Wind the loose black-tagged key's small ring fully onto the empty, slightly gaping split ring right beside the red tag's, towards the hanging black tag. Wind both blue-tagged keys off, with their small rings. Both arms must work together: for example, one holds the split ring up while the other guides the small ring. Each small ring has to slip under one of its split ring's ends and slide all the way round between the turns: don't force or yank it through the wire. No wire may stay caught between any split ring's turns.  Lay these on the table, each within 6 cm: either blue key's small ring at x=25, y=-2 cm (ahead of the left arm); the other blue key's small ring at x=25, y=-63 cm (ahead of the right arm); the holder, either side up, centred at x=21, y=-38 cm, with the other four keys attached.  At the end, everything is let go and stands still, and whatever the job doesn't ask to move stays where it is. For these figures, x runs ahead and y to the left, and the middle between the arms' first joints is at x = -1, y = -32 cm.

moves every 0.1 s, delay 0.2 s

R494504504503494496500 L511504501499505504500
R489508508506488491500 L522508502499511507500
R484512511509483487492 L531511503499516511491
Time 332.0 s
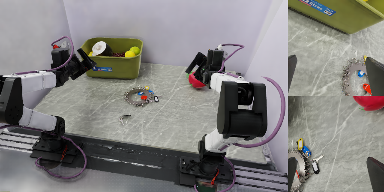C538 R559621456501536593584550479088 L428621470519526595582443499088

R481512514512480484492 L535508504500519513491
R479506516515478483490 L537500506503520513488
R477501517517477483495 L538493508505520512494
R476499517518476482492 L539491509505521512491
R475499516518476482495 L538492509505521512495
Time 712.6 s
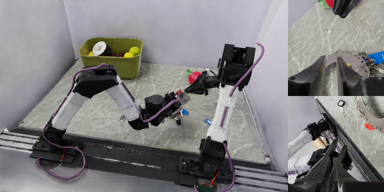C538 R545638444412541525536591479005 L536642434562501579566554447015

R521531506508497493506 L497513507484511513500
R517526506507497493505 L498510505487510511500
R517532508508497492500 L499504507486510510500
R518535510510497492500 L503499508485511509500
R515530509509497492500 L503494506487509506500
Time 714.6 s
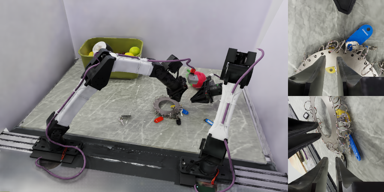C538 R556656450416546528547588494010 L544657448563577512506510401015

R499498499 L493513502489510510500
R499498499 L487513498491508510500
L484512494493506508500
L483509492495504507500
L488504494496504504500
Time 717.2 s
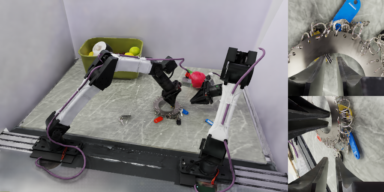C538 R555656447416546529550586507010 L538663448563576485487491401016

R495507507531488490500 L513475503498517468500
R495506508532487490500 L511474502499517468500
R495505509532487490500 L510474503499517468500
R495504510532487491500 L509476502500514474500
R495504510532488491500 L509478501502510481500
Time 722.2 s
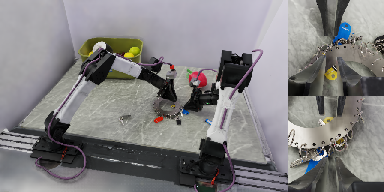C538 R547665447416537539541496591010 L540657451585537462460497408016

R498498498
R499497500
R500497501
hold
hold
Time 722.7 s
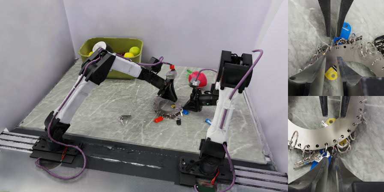C538 R546665446416537540541496591010 L540657451585537462460497408016

R501502499
R501502499
R499503500
R498504501
R496505501
R496505502
R496505503
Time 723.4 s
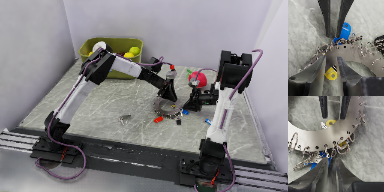C538 R546665447416537540541495591010 L540657451585537462460497408016

R497504503
R499504503
R500504502
R500503501
R500504500
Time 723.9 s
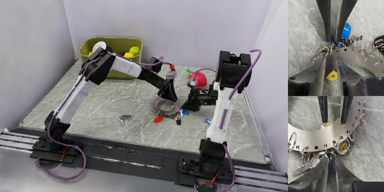C538 R545665447416537540541495591010 L540657451585537462460497408016

R500504500
R500504500
R500504499
R500504499
R500503499
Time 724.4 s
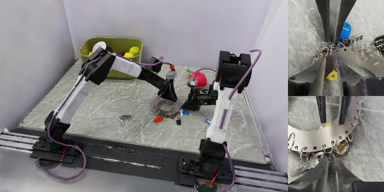C538 R545665448416537540541494591010 L540657451585537462460497408016

R500502499
R500502499
hold
hold
hold
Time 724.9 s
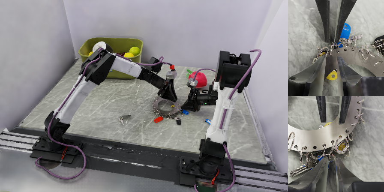C538 R545666448416537540541495591010 L540657451585537462460497408016

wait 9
R499499499
R499497500
R498496500
R497495500
R496495501
R496495502
R497495501
R498495502
R499495502
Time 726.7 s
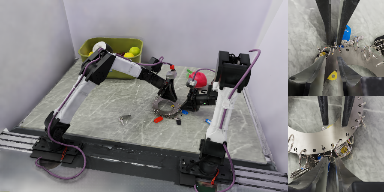C538 R543666447416537539541497591010 L540657451585537462460497408016

R499495502
R500495502
R500495502
R500495501
R500495502
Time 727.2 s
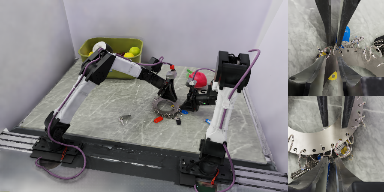C538 R543666447416538539541498591010 L540657451585537462460497408016

R500495502
R500495502
R500495502
R500496502
R500496502
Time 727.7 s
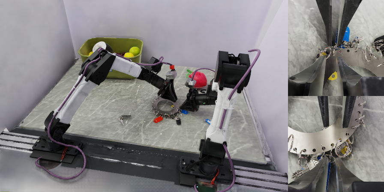C538 R543666447417539539541497591010 L540657451585537462460497408016

R500496502
R500496501
R500496501
R500497501
R499498501
R499498501
hold
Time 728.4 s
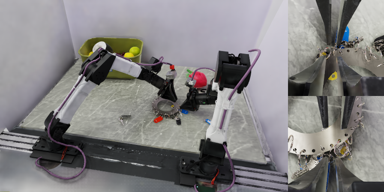C538 R543665448417539540541496591010 L540657451585537462460497408016

hold
hold
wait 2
R500500500
R500501500500501500496
hold
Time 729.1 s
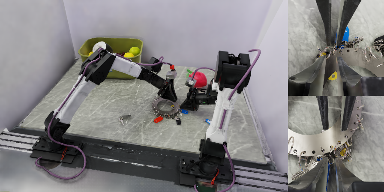C538 R543665448416538540541495591010 L540657451585537462460497408016

hold
R500501498
R500501498
R500501498
R500501498499500500496
